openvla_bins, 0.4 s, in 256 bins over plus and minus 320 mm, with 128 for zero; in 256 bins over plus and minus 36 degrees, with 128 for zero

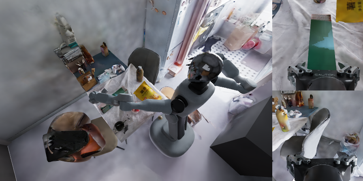R 583 -324 1380, -73 -1 69, 46 -75 48, 101. L -246 96 1303, 36 15 92, 72 59 -37, 100. Camera 1201, 0 -54 -84

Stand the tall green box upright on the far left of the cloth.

128 128 128 128 128 128 255 128 128 129 128 130 127 124
